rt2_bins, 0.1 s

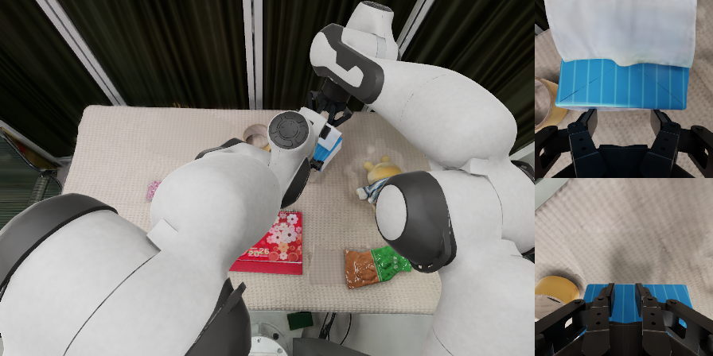R 666 -163 111, -30 19 -93, -52 -86 0, 25. L 560 -102 107, 31 -19 -93, -52 -85 0, 60. Camera 168 10 878, 39 -3 -92, 3 -100 5

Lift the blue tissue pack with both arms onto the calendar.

0 124 129 128 128 128 124 181 125 130 128 128 128 124 75
